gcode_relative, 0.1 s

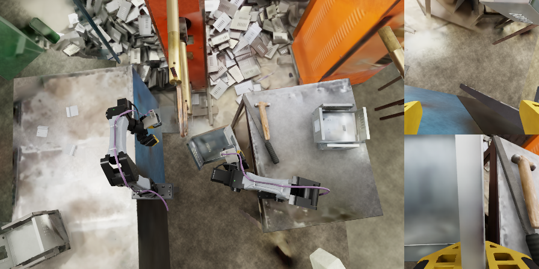R 177 -105 103, 76 -11 -64, 19 -90 39, 11. L 268 281 130, -12 -54 -83, -87 -34 35, 80. Camera 23 -6 1257, 21 5 -98, 0 -100 -5

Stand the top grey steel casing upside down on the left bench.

T1 G91 G1 X-2.3 Y8.5 Z-4.4 A-0.4 B-0.7 C1.4 S0.0
T2 G91 G1 X-0.9 Y-1.4 Z-2.2 A-0.4 B0.1 C-0.9 S80.2
